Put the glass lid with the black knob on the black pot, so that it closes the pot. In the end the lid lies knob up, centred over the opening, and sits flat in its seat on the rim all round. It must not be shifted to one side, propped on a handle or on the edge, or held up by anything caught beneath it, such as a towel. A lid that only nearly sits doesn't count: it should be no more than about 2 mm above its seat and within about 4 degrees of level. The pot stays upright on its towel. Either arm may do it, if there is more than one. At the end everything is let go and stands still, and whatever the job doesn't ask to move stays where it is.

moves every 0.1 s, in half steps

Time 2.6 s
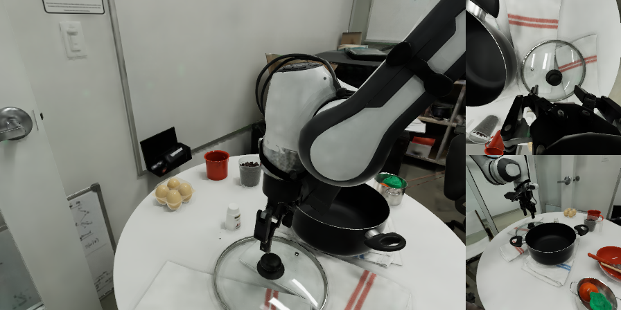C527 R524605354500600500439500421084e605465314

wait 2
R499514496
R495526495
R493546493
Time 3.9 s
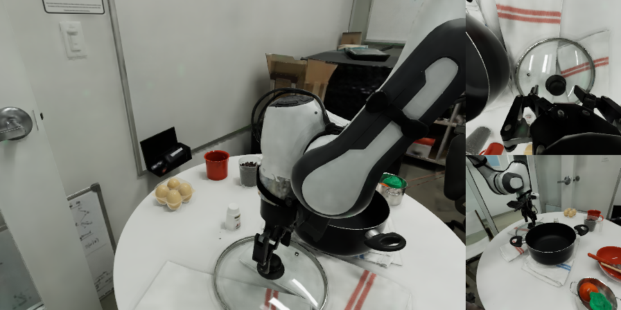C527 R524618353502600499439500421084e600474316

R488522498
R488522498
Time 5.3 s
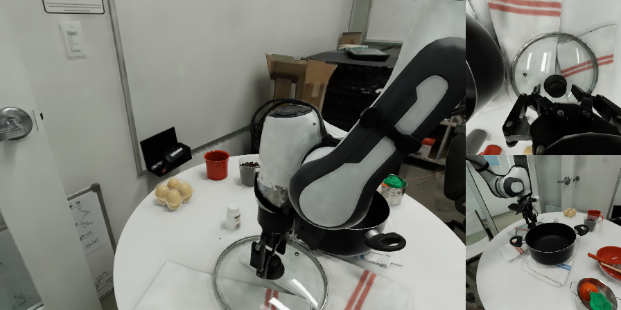C527 R523622353500600500439500421074e599477316

R502500498500498498460
R502500498500498498460
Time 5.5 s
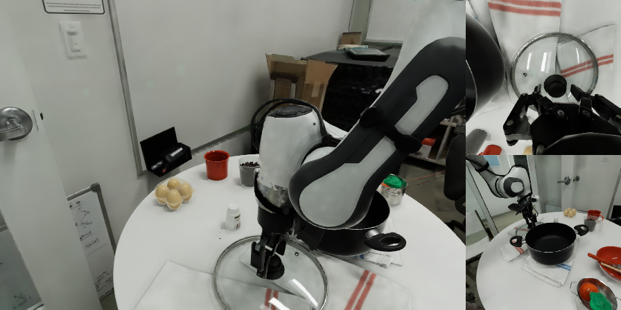C527 R523622353500600500439500421066e599477316

R502500498500498498460
R502500498500498498460
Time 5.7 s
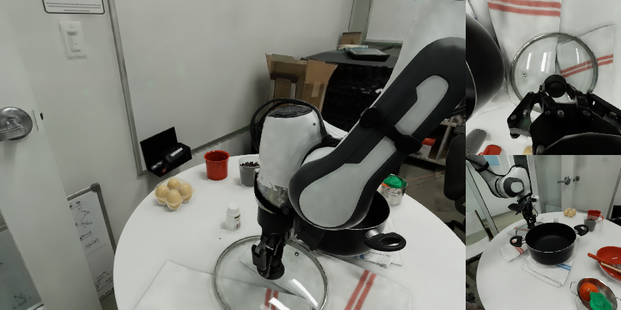C527 R522622353500600500439500421051e599477316

R502500500500500498460
R502500500500500498460
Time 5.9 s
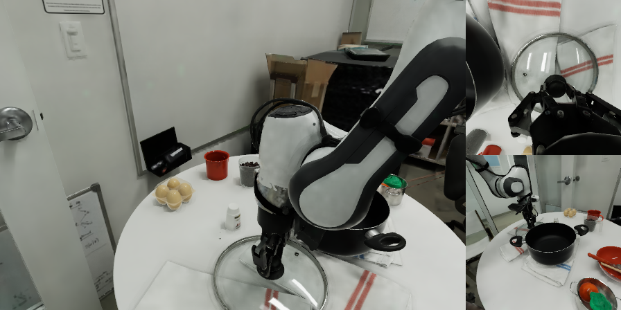C527 R522622353500600500439500421047e599477316

R502500500500500498460
R502500500500500498460
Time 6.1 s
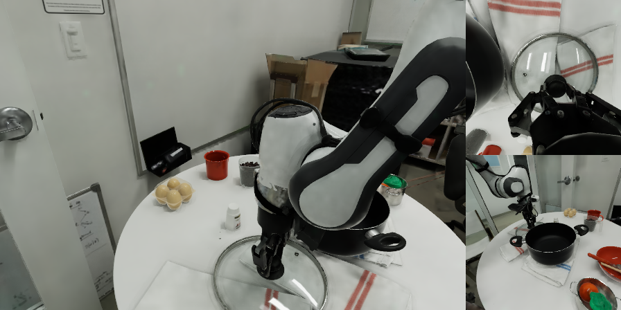C527 R522622353500600500439500421047e599477316

hold
hold
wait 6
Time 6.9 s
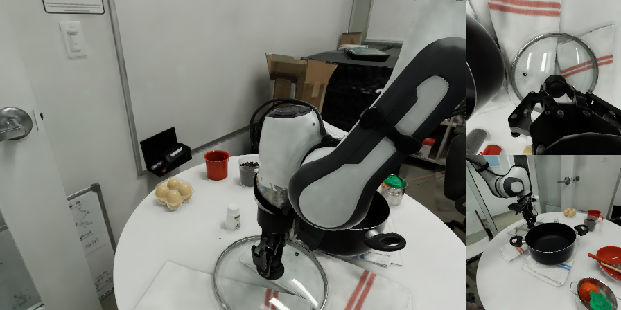C527 R522622353500600500439500421047e599477316

hold
hold
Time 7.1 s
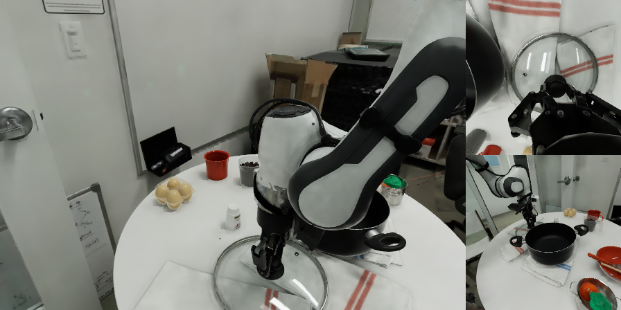C527 R522622353500600500439500421047e599477316

R502492500
R502482500
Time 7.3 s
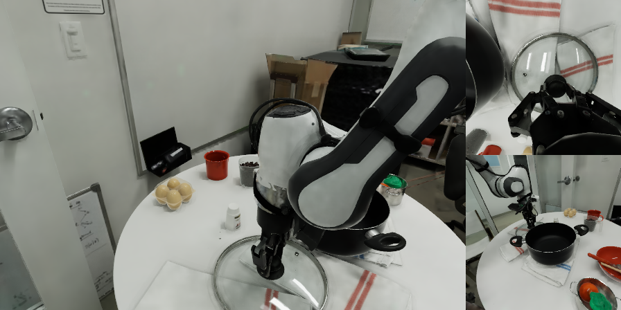C527 R522622353501600500439500421047e599477316

R496462499
R492442497
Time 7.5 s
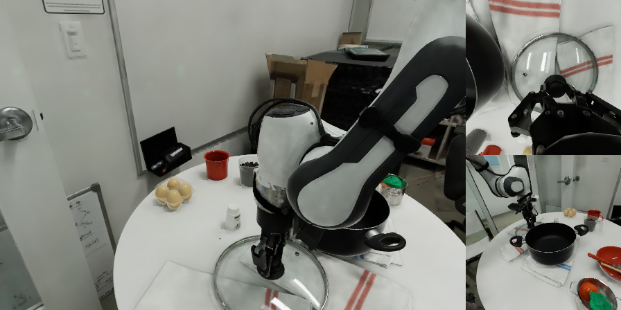C527 R523622353501600500439500421047e599477315

R487414496
R479386494
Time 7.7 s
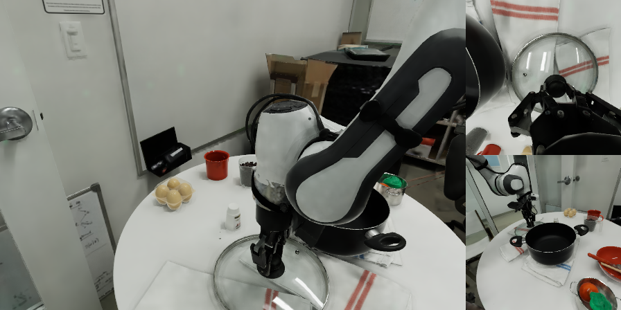C527 R522619352502600499439501420047e599475314

R482358499500500502490
R490340500
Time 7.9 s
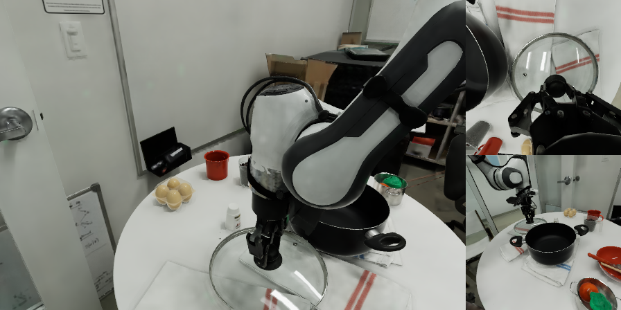C527 R520611352503600499440501420047e601471313

R508336510
R528340515
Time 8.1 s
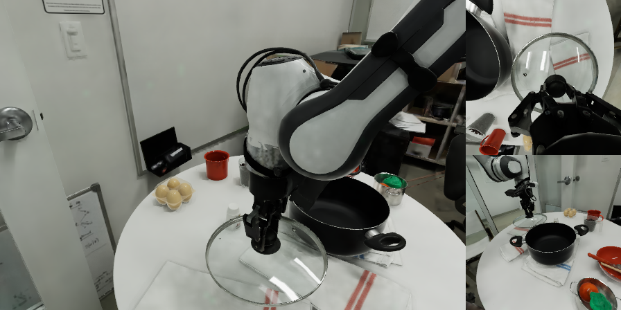C527 R519601353503600499439501420047e604466312

R556370526
R579400537500500502490
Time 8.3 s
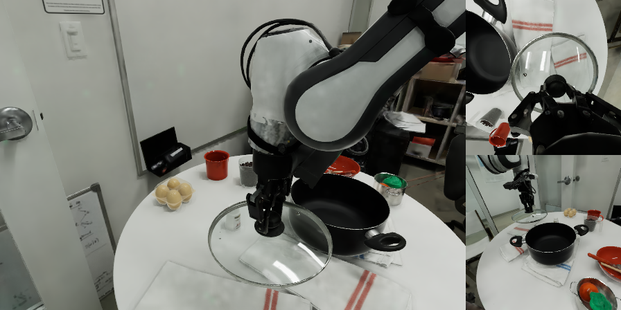C527 R521592355503600499438501421047e607461311

R583428537
R590448543498496502490
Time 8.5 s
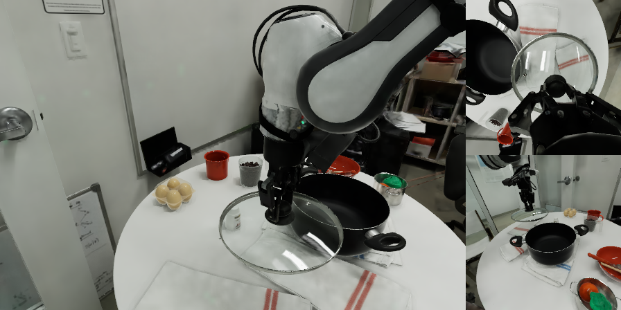C527 R527589358504600499437501422047e610457312

R591456545497494504490
R584458542497492504490
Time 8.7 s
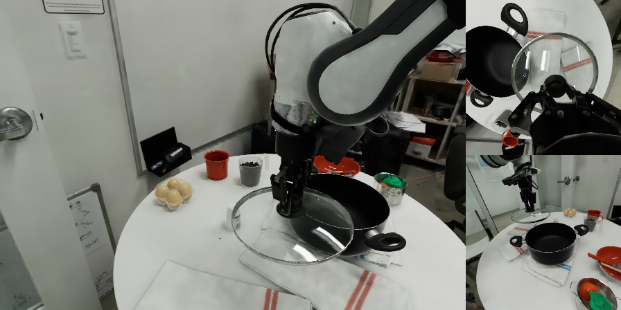C527 R533588362505600498437502422047e613455313

R582460543499492506490
R582460543499494506490
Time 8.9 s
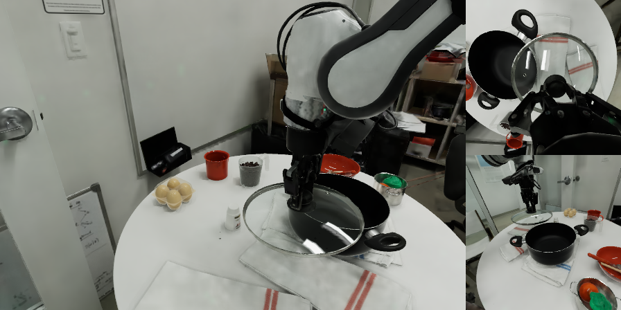C527 R538588365506600497437502422047e615453314

R574462540499494508490
R576466542501494508490
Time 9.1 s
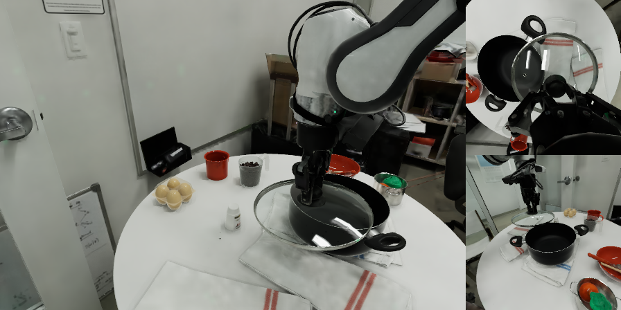C527 R545587369507600497437502422047e618452315

R577468545500494510490
R570470541500494510490
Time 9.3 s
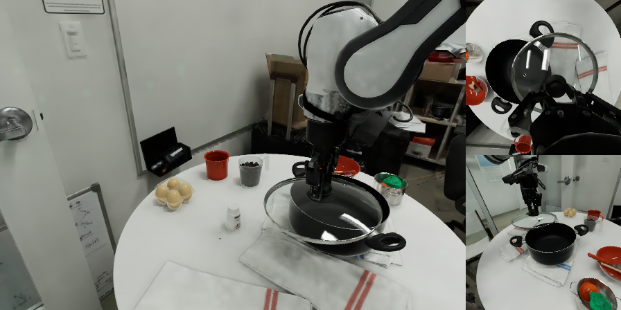C527 R551587372508600496437502422047e620450317

R571472545502494511490
R570474549502494513490
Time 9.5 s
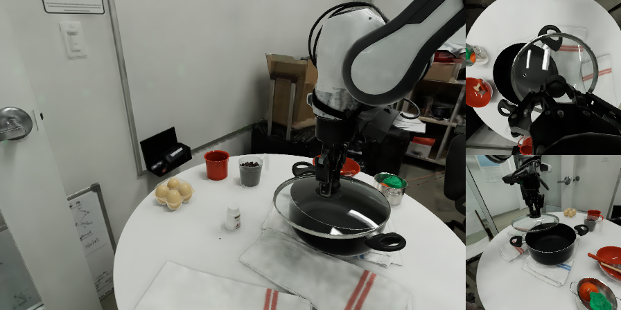C527 R555587375508600495437502422047e622450317

R563476546502494513490
R560480548502494513490
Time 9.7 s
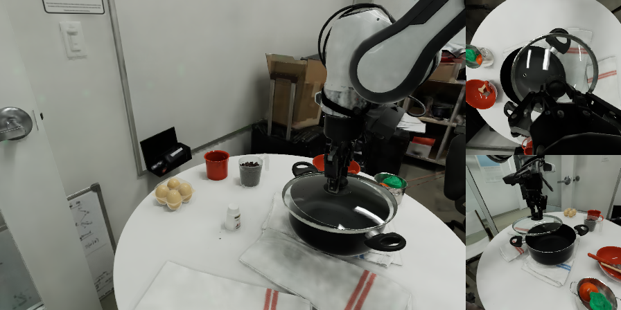C527 R562588380509599495438501422047e624449319

R555482545502494513490
R540482536502496513490
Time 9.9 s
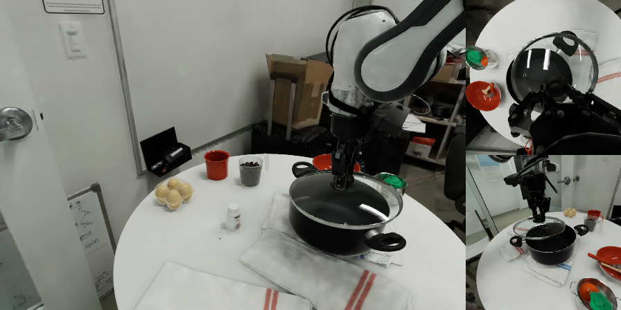C527 R567588383509599494438501422047e625449321

R531484532504496513490
R521486530504496513490
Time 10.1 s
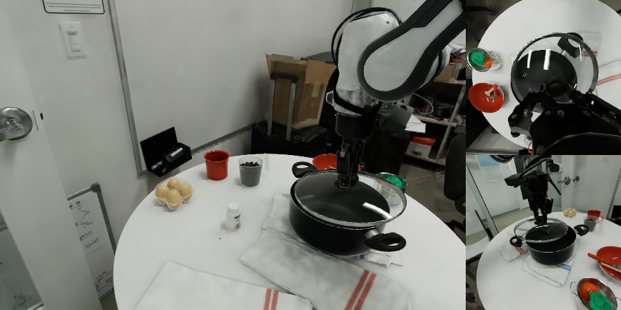C527 R570589385509599494438501422047e626449322

R515488527504494513490
R508488522504494513490
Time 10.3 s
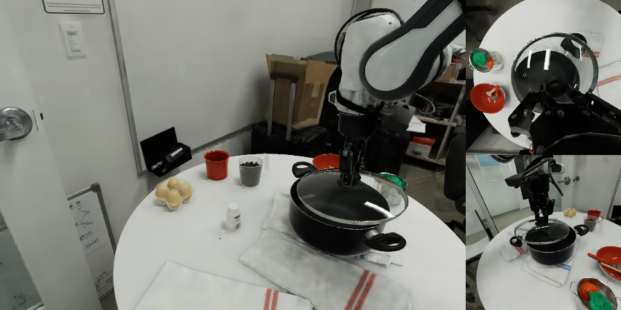C527 R572589387509599494438501422047e627449322

R502492523504494511490
R498494522504496511490
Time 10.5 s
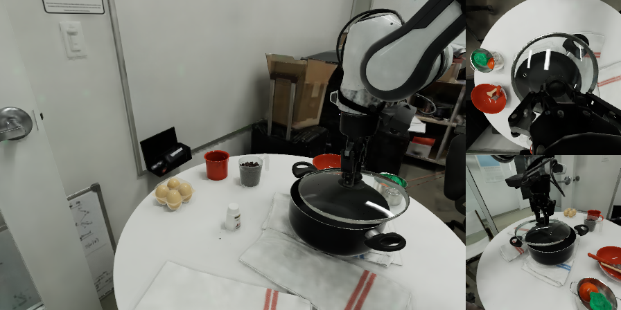C527 R573589388509599494438500422047e627449323

R496498522504496511490
R494500523506496511490
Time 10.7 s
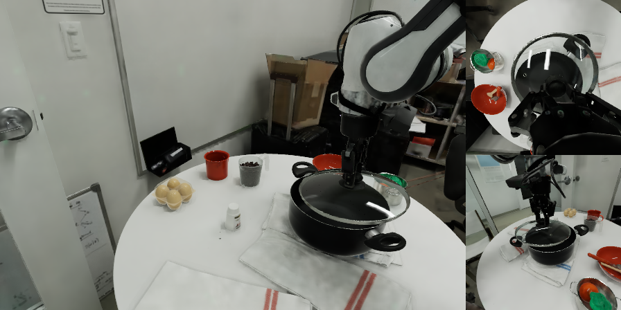C527 R573590388509599494438501422047e627449323

R491500525506496511490
R487500526504496513490
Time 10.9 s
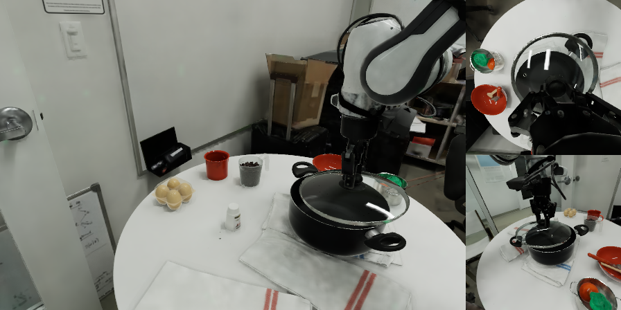C527 R574591388509599494438501422047e626450323

R486496524504494513490
R486492524504494511490
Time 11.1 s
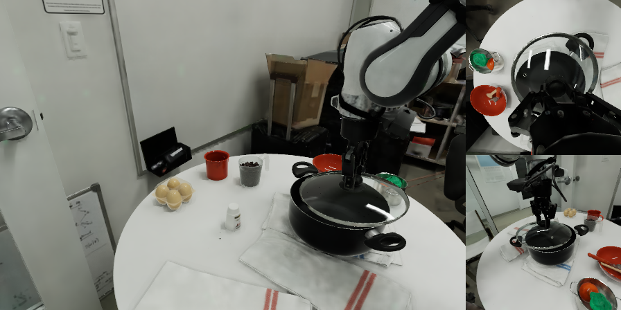C527 R574592389509599494438500422047e626450324

R484488521504496511490
R482486519504496511490
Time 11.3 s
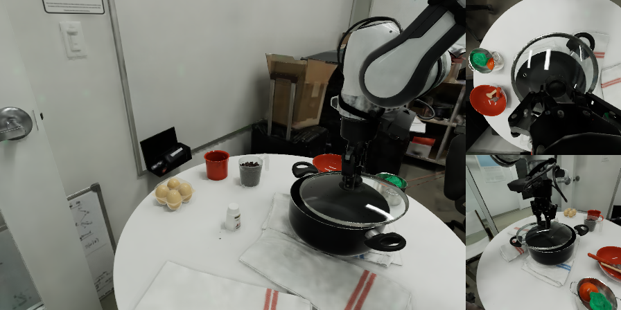C527 R574593389509599494438500422047e626450324

R482486519504496511490
R482484519504496511490
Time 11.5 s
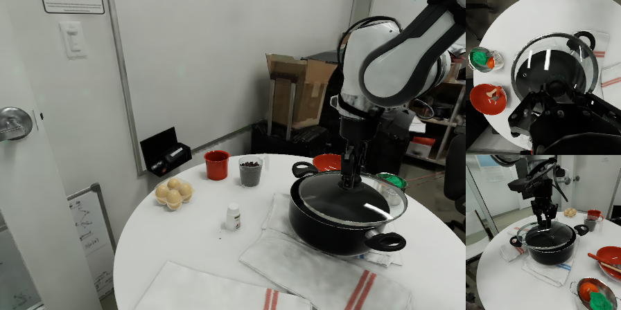C527 R573592390507600495438500421047e626450324

R487486516504496511490
R490490508503498509490
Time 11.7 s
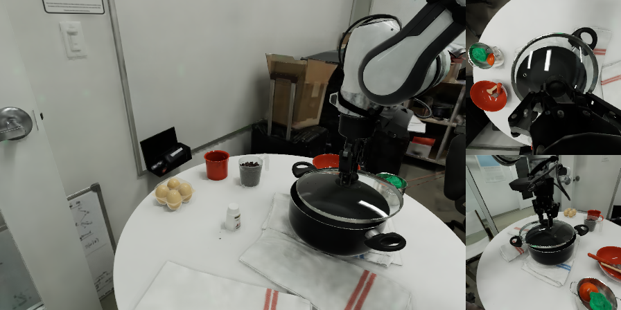C527 R572592392505600496439500421047e626450325

R496492501
R499494496
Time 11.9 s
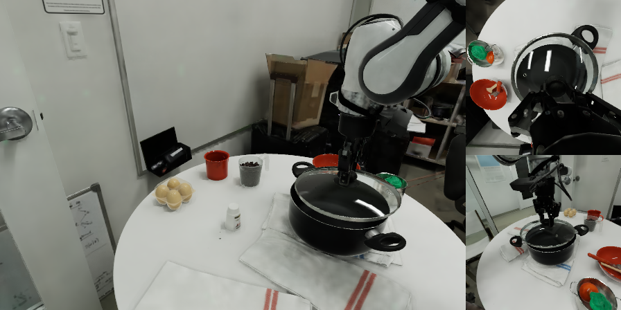C527 R572591392504600496439499421047e627450325

R501494492
R501494492
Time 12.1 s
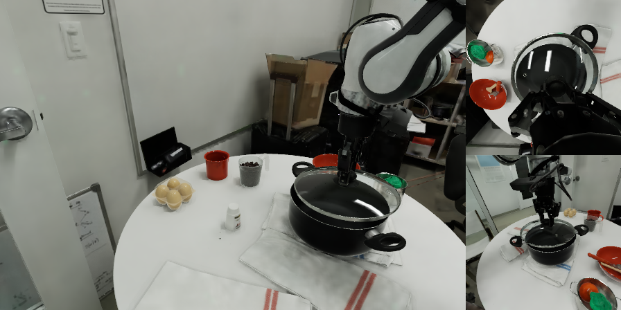C527 R571591392503600496439499420047e627450325

R503496492
R505496493
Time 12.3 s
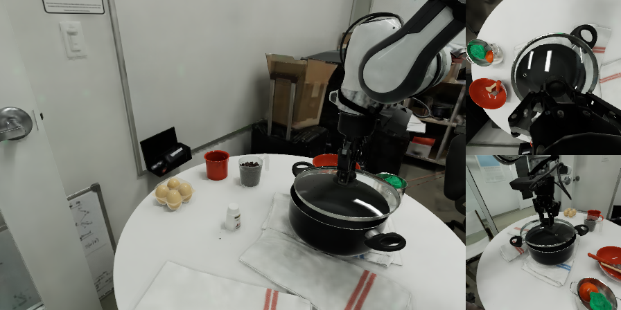C527 R571591392503600496439499420047e627450325

R507498495
R505500497
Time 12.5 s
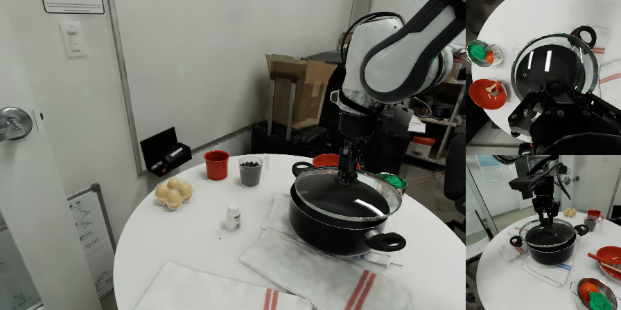C527 R572591391503600496439499420047e627450325

hold
hold
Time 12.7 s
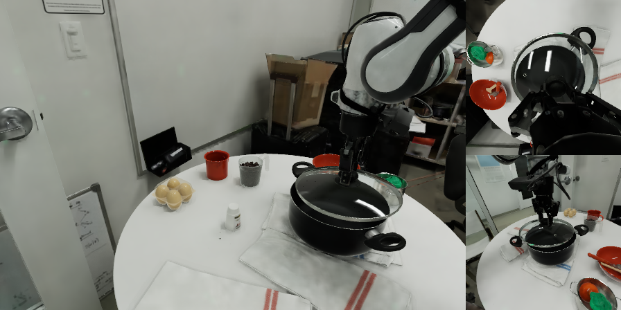C527 R572591391503600496439499420047e628450324

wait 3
R499508506
R499516508
R498516510
R496522511
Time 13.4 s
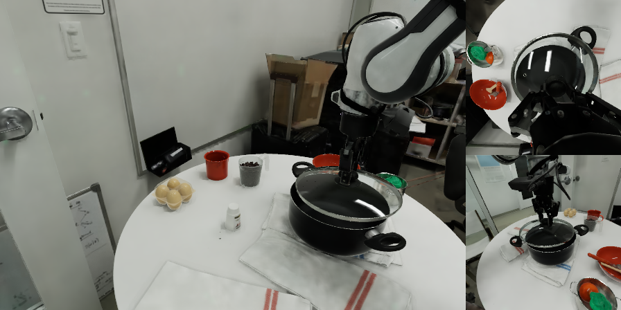C527 R572591391503600496439499421047e628450325

R494526513
R492528513
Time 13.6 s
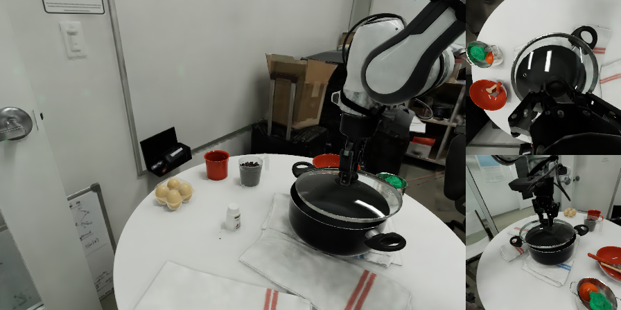C527 R572592391503600496439499421047e627450325

R489530514
R485532518
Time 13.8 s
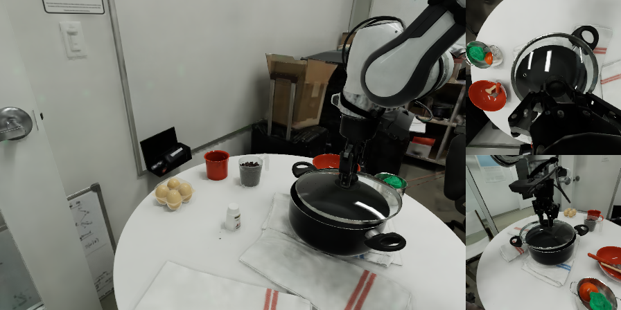C527 R572593391503600496439499421047e627451325

R485526518
R485522518
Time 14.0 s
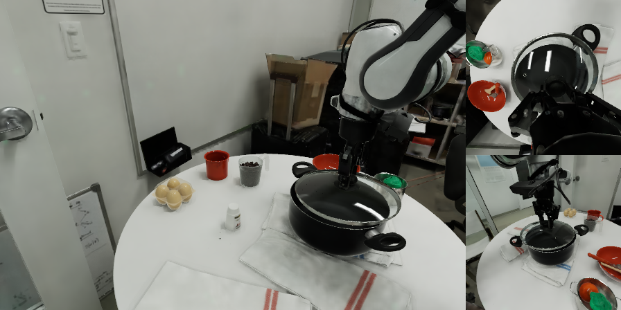C527 R572594392503600496439499421047e626451326

R485518516
R487516514
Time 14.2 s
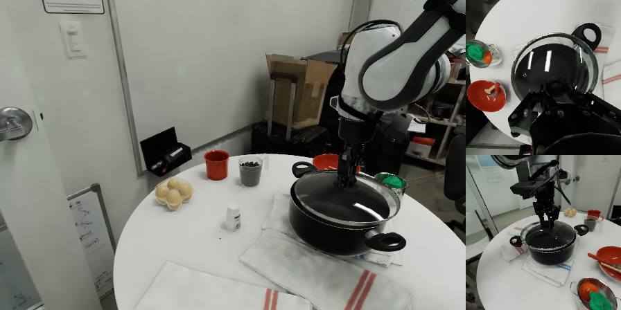C527 R572594392503600496439499421047e626452326

R487514514
R490514510
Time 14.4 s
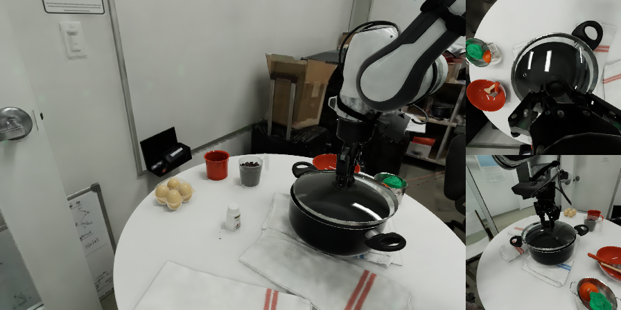C527 R571594393503600496439499421047e626452326

R493510507
R497506504
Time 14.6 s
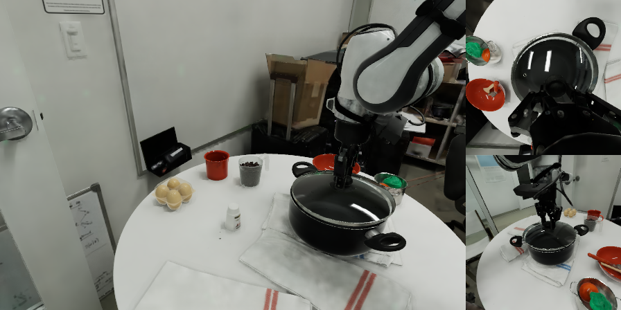C527 R571596394503600496439499421047e625454327

hold
hold
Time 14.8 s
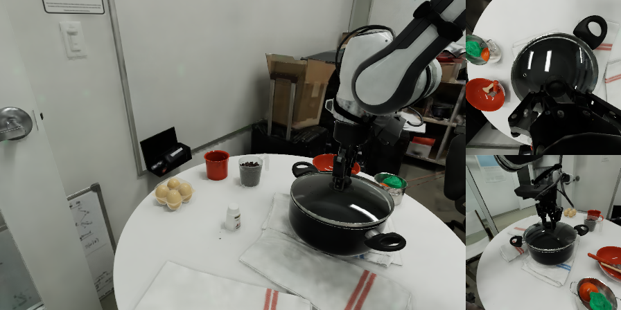C527 R570596394503600496439499421047e625454328

R503496496
R501500496
R498506498
R496510499
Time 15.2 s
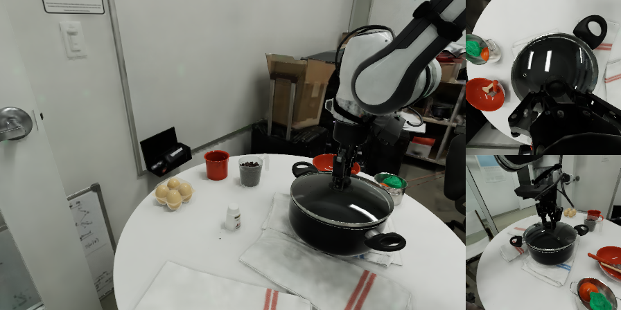C527 R570596394503600496439499421047e624454328

R496512501
R497514504
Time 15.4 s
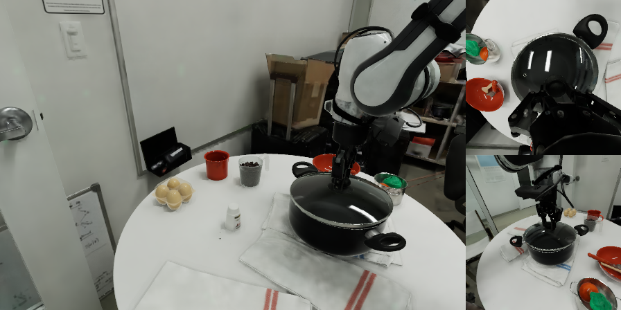C527 R570597394503600496439499420047e624455328

R499516504
R500514502
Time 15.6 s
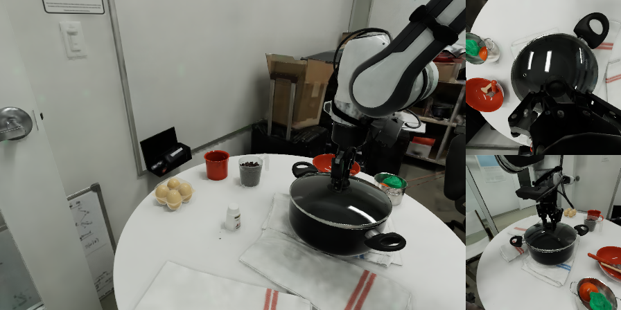C527 R570598394503600496439499420047e624455328

R502516500
R502516498
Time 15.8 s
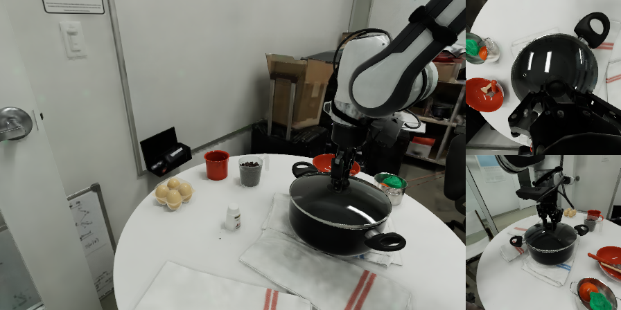C527 R570598394503600496439499420047e624455328

R502518498
R502518498
